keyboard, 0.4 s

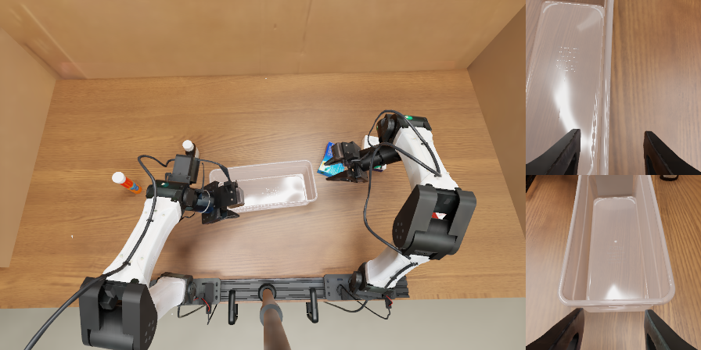R 188 749 263, -79 60 -10, -10 4 99, 42. L -80 785 167, 66 75 2, 13 -9 -99, 42. Camera 912, 0 95 32, 100 0 0

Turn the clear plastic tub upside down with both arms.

R> x1 L> a45 r20 w16 l3
